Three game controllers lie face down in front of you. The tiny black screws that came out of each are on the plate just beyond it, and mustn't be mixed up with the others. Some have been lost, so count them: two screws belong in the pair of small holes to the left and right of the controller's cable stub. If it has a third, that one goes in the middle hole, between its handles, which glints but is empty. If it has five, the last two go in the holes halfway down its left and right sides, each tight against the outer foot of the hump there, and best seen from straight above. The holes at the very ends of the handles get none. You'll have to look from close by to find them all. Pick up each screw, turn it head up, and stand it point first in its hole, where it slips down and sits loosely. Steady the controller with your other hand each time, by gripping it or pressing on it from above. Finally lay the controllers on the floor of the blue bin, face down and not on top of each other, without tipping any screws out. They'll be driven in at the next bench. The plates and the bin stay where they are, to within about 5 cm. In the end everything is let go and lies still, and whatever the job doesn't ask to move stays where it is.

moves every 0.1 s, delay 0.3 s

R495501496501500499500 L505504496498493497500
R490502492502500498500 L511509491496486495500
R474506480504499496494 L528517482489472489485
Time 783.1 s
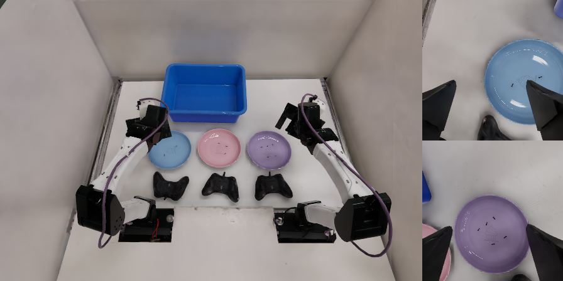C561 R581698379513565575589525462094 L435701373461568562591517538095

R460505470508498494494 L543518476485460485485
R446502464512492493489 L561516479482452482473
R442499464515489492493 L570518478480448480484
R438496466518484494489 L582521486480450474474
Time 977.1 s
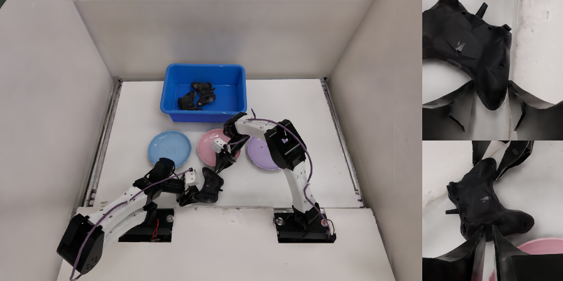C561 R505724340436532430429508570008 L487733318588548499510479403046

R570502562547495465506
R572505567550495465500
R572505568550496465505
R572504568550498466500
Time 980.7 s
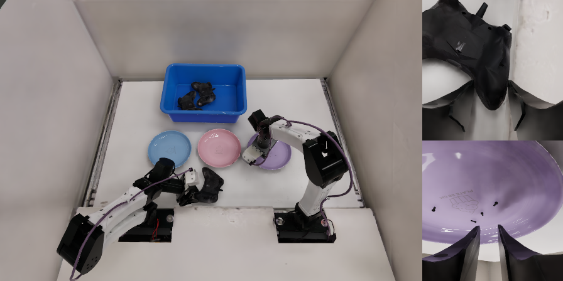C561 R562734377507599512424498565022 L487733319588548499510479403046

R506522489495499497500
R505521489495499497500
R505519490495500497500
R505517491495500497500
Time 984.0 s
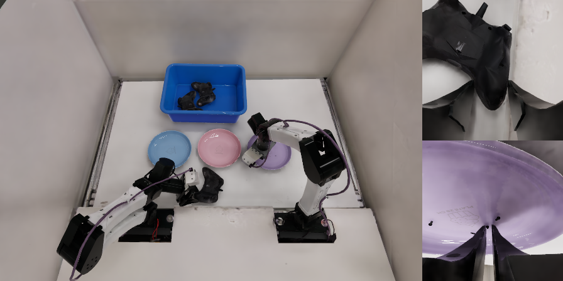C561 R562739377508599512423498564005 L487733319588548499510479403046

R502501495
R502501495
R502501495498500499508
R502501495
R502501495
R502501495
R502501496
R502501496
R501501496
R501501496
R501501497
R501501497
R501501498
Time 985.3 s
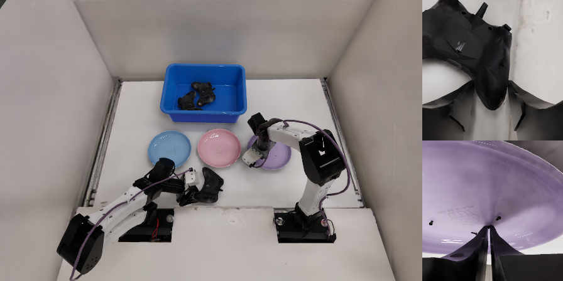C561 R562739377509599512423499564002 L487733319588548499510479403046

R500501498
hold
hold
R500494499
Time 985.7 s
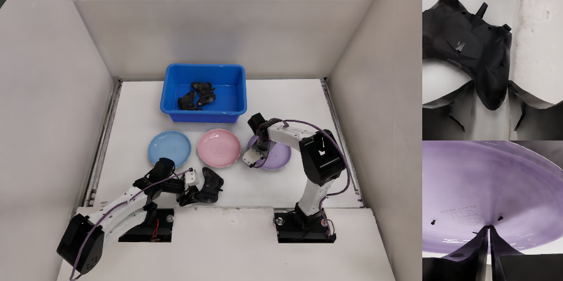C561 R563739377509599512423500564002 L487733319588548499510479403046

R500486499
R498480492497506501500
R496473485496513502500
R481469472496532506500
R465464465500549509500
R441458464505560513500
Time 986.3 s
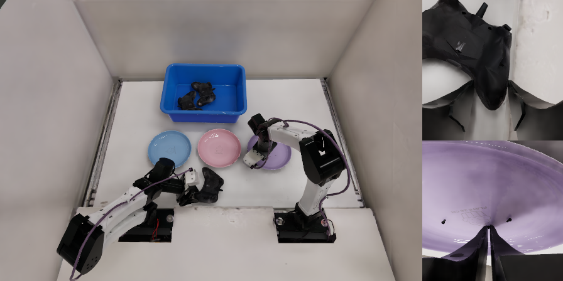C561 R565739373513599505425506565002 L487733319588548499510479403046

R428457462508567516500
R422456466512568520500
R418455470515569523500
R416455476518568528500
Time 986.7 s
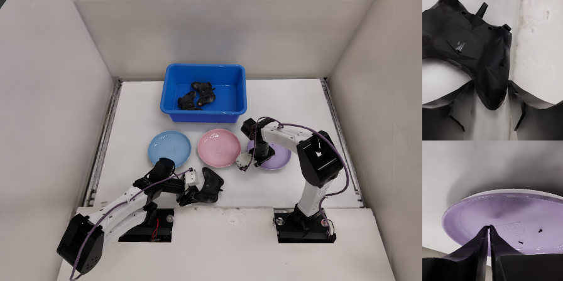C561 R562735359515598489449517584002 L487733319588548499510479403046

R414456481520567532500
R416459490524565536500
R420462494526564537500
R428464500530563538500
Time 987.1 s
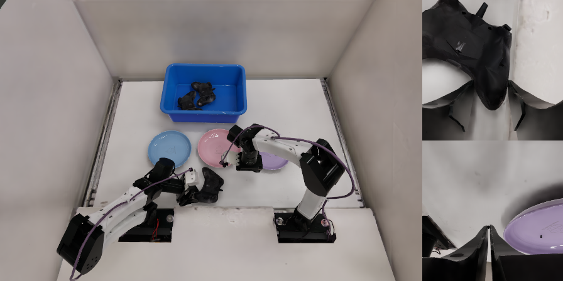C561 R546728342504599488503512599002 L487733319588548499510479403046

R431463506534563538500
R439461510539562538500
R443458513542561538500
R446457514544555537500
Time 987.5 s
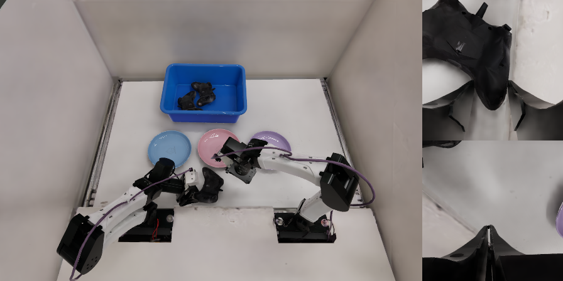C561 R532723330488599506553501585002 L487733319588548499510479403046

R448456513544550536500
R450456513544543534500
R452457513544538531500
R439452511548530531500
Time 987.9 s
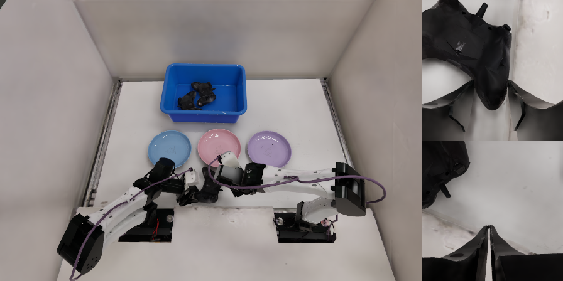C561 R524721323488587547588487546002 L487733319588548499510479403046

R427448507552522531500
R420462501546512529500
R422478496538503525500
R441487496525500522500
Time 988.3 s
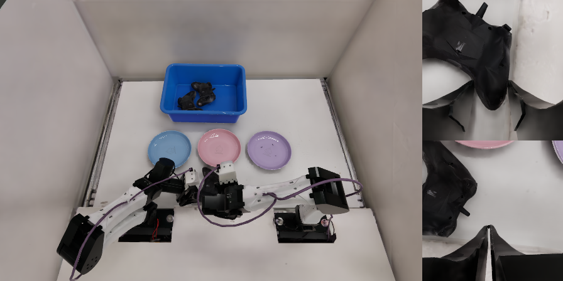C561 R515719322500563578598483514002 L487733319588548499510479403046

R452488496516498522500
R462487495510498522500
R466488493507498521500
R468491492506498519500
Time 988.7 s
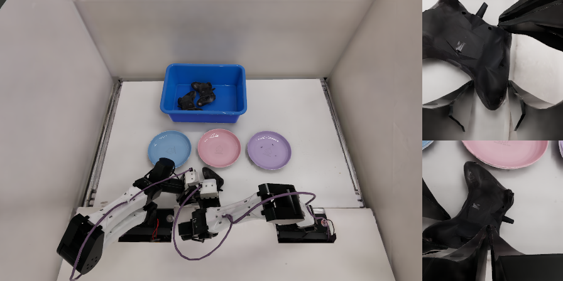C561 R500723320502537593599484504002 L487733319588548499510479403046

R470493492505497517500
R471488494504497517500
R471488493502497517500
R472488493502497517500
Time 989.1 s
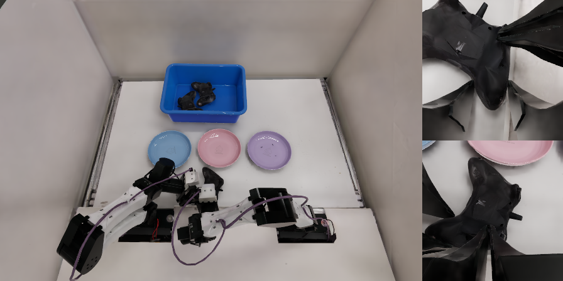C561 R499726319502533594599485503002 L487733319588548499510479403046

R472488493502497517500
R472488493502497517500
R472488494502497517500
R473488494501498517500
R476489497501499515500
R482491500501500511500
R490493502501500507500
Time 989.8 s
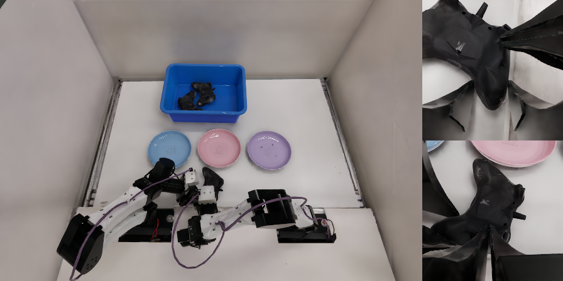C561 R497725318499531595599489505002 L487733319588548499510479403046

R496496502501500503500
R500498502
R502499502
R502499502
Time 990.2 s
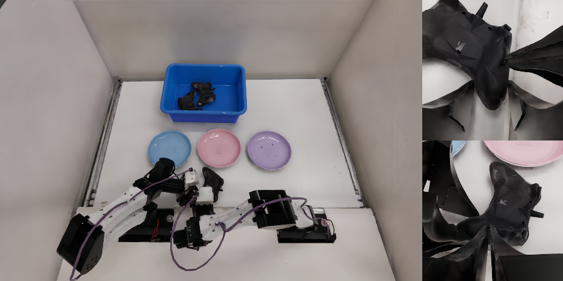C561 R491723317494531595600500506002 L487733319588548499510479403046

R503499501
R503499501
R503499501
R502499501
R502499501
R502499501
R502500501
R503501500
R503503499
R503506498
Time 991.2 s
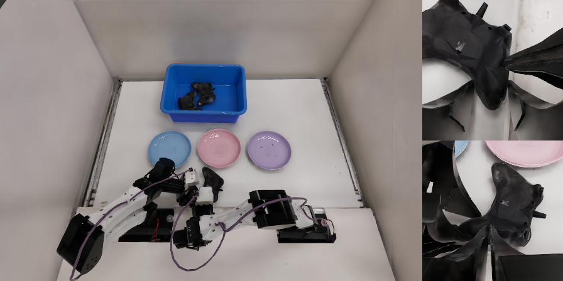C561 R491723317494530595600500506002 L487733319588548499510479403046

R503508498500500501500
R503510498
R503512497
R501512496
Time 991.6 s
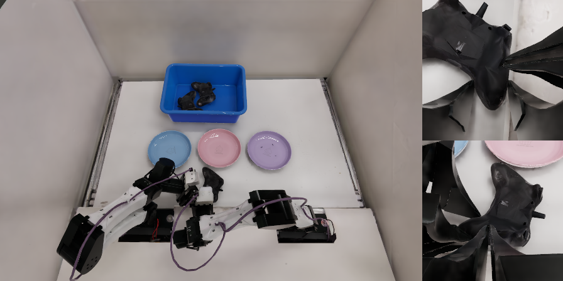C561 R491723317494530595600500506002 L487733319588548499510479403046

R500513495500500501500
R500512495
R500512495
R500512495
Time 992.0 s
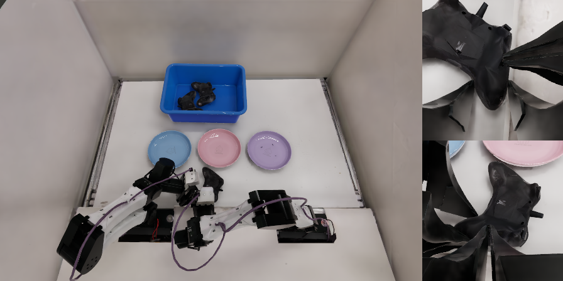C561 R492724317495530595600500506002 L487733319588548499510479403046

R500512495
R500512495
R500510496
R500506497
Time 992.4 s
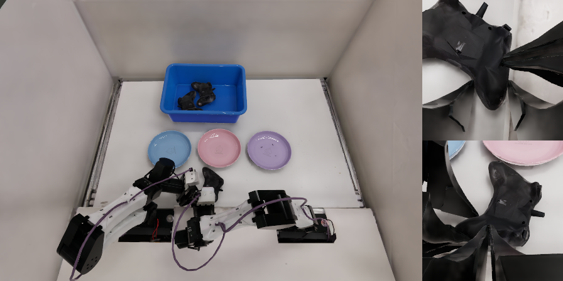C561 R492724317495530595600502505002 L487733319588548499510479403046

R500502499
hold
hold
R500500500499500500514
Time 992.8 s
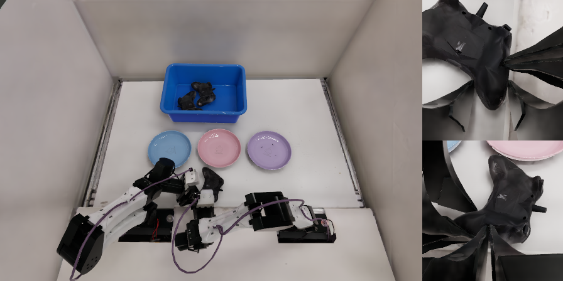C561 R492727316494529595600500506002 L487733319588548499510479403046

R500500500499500500506
hold
hold
hold
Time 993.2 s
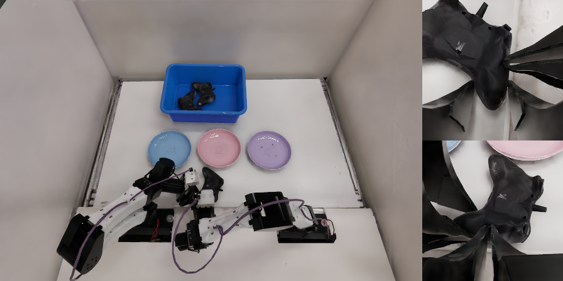C561 R492727316494529595600500506008 L487733319588548499510479403046

hold
hold
R500494500
R500489499
R500480497
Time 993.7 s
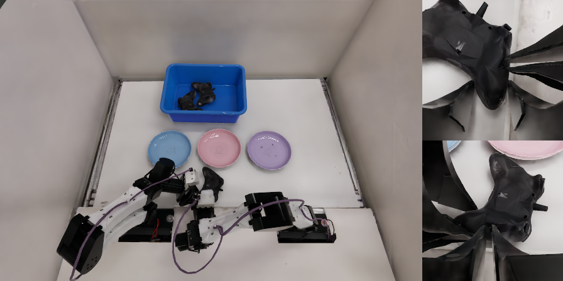C561 R492727316494529595600500506007 L487733319588548499511479403046

R499471495499500498500
R502472491490498497500
R505476488480496497500
R516481490470488497507
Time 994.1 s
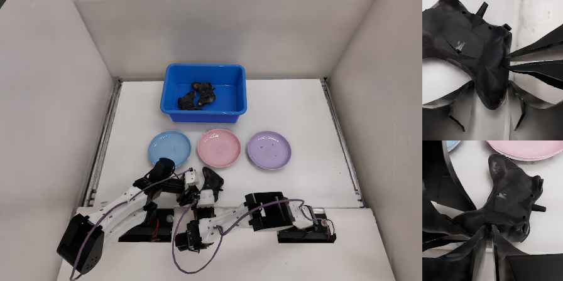C561 R492726316495529595600498506007 L487733319588548499511479403046

R522484494463480498507
R524491502463472495508
R517493508466467495500
R517502507468459489500
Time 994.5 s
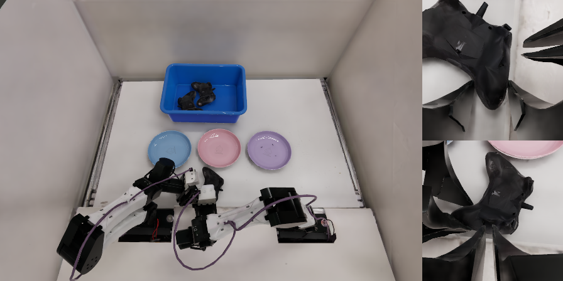C561 R497720313492544589599495512010 L487733319588548499511479403046

R522510503469452484500
R524510505469446483505
R522507507470442485505
R523504515473441485505
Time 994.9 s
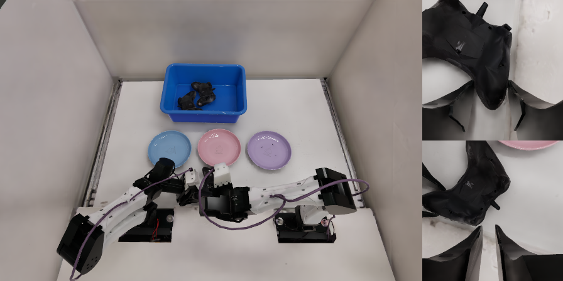C561 R508717318480569570595496531015 L487733319588548499511479403046

R526504520476440485500
R531503530481440482500
R532502541485441481500
R533503550488440482500
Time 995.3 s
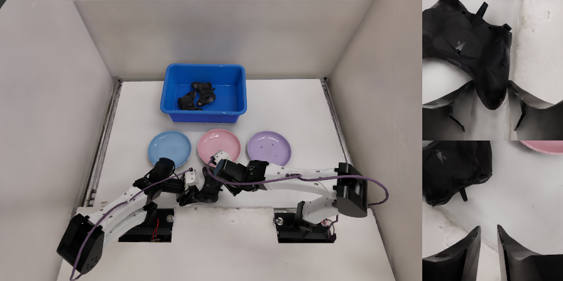C561 R521721326474591532569494572020 L487733319588548499511479403046

R536505556490439482500
R537506563493440484500
R538507570496441485500
R536508570499447487500
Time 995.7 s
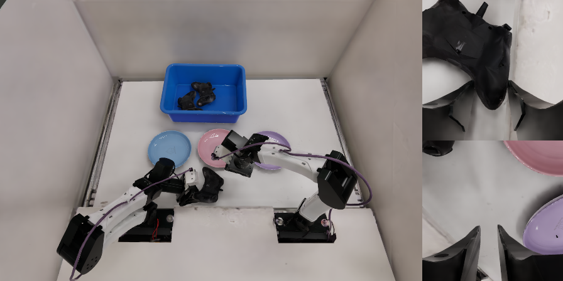C561 R532723339484598511533495594021 L487733319588548499511479403046

R533508571502452488500
R525511557503467492500
R517513544503480496500
R510516526501490500500
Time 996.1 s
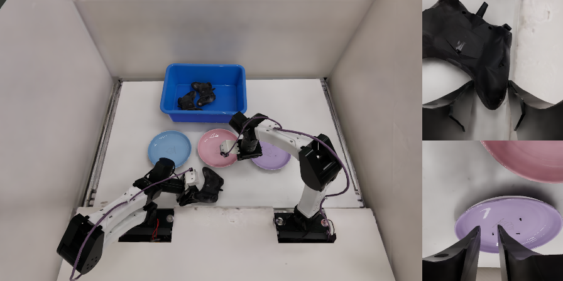C561 R546727362500600501478499598021 L487733319588548499511479403046

R506518515499496502500
R501514509
R500512504
R498509501
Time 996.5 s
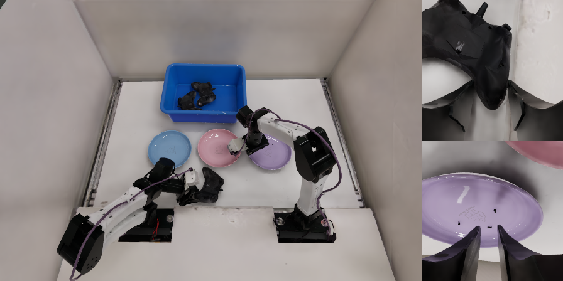C561 R554730373507600502459501591021 L487733319588548499511479403046

R498507500
R498507500
R499506500
R499505500
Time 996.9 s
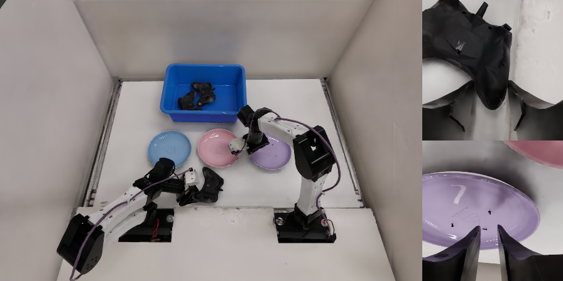C561 R554732374507600503457501590021 L487733319588548499511479403046

R499502499
R498500499
hold
hold
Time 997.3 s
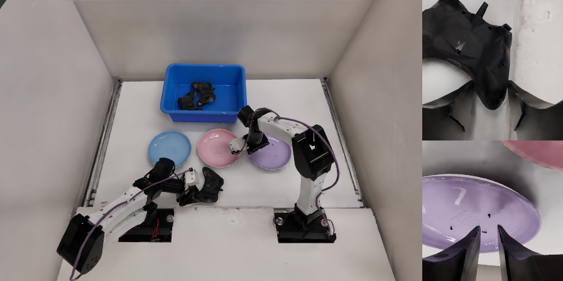C561 R554734375506600501458501591021 L487733319588548499511479403046

hold
hold
R501503502501499500500
R502507504502497500500
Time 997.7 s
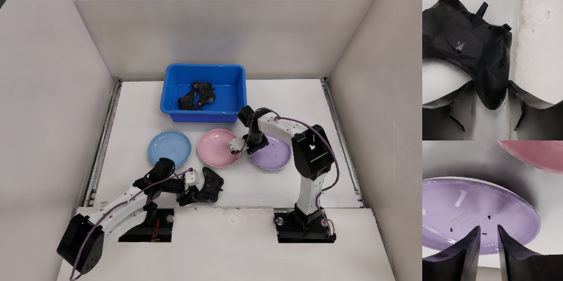C561 R554734375505600501458502591021 L487733319588548499511479403046

R503509504502497500500
R503509505
R502506505
R501505505
R501506503
R501507503
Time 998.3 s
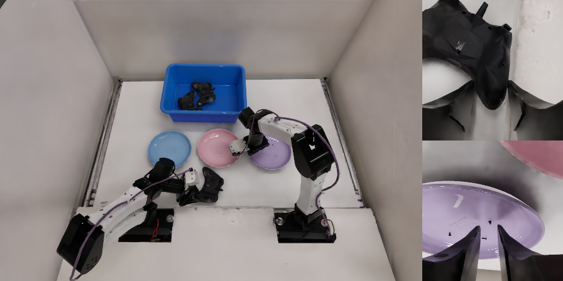C561 R555736375505600501456501590021 L487733319588548499511479403046

R502508501500500499500
R502509500
R502506500
R502504501
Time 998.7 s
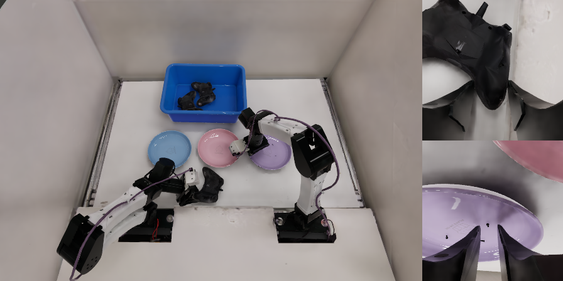C561 R555737375504600502456500590021 L487733319588548499511479403046

R501502502
R501503502
R501502502
R501503502
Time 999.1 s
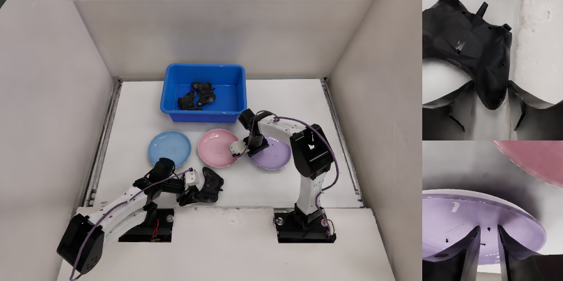C561 R555739375505600502456500590021 L487733319588548499511479403046

R501502502
R501502502
R501502501
R501502501
R501502501
R500502501
R500502501
R500502501499500500495
R500502501499500500495
R500502501499500500495
R501502500499500499495
R501502500499500499495
R501502499499500499495
R501502498498500499495
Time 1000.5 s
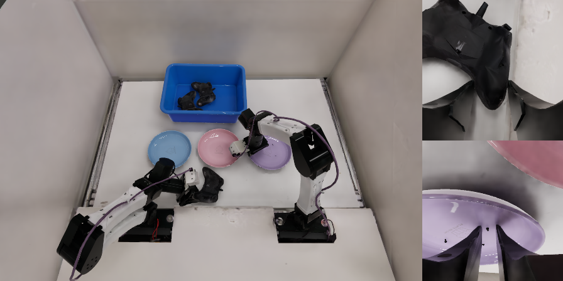C561 R555739375505600503455500589016 L487733319588548499511479403046

R501502498498500499495
R501502497498500499495
R502502496497500499495
R502502496497500499495
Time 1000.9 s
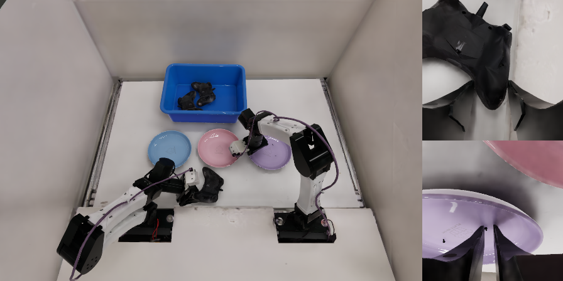C561 R555739376505600504455499589009 L487733319588548499511479403046

R503502495497501499500
R502502495497501499500
R503502495497500499500
R503502494497500499508
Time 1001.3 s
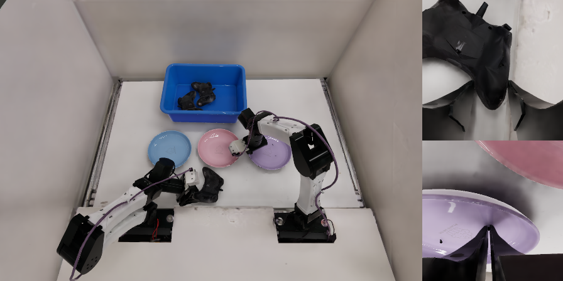C561 R554739377504600505455498589002 L487733319588548499511479403046

R503502494497500499500
R503502494497500499500
R503502494497501499500
R503502494497500499500
R503502494497500499500
R503502494497501499500
R503502494497500499500
R503502494497500499500
R503502494497501499500
R503502494497501499500
R503502494497500499500
R503502494497500499500
R503494494497500499500
R503487494497501499500
R497480487494505503500
R491473481491509507500
R469463469487519521500
R447455460485529534500
R432448459488534544500
R424439462492536550500
R422434468500537554500
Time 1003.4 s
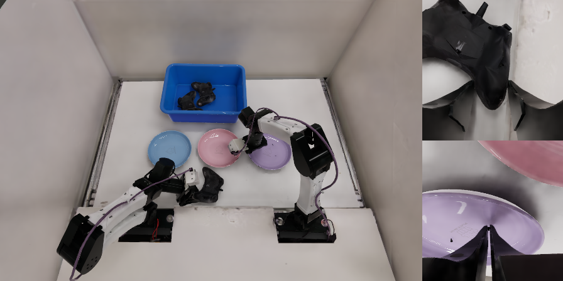C561 R553737374501600498459502591002 L487733319588548499511479403046

R420435473505537555500
R418431473509536559500
R416423476512534563500
R422419473514532565500
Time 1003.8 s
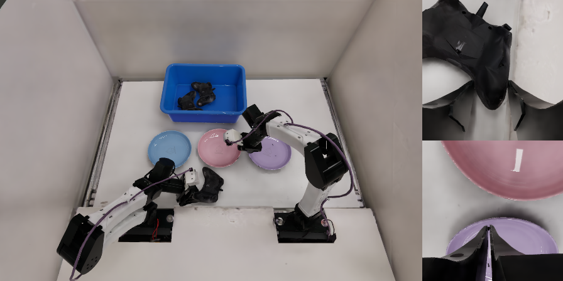C561 R539728364464593496492501600002 L487733319588548499511479403046

R429415472516531565500
R444433469514527554500
R456451466512524545500
R471472472507516530500
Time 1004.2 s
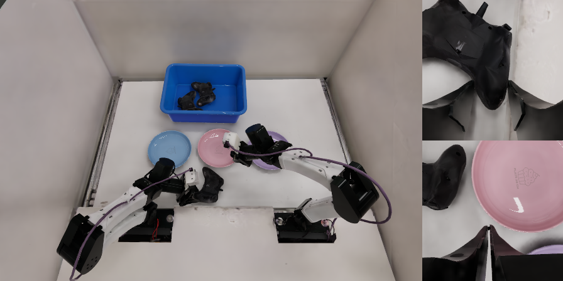C561 R519718350427564524528496596002 L487733319588548499511479403046

R483488478503510518500
R488491490502506513500
R490495492502503509500
R493504489500500505500
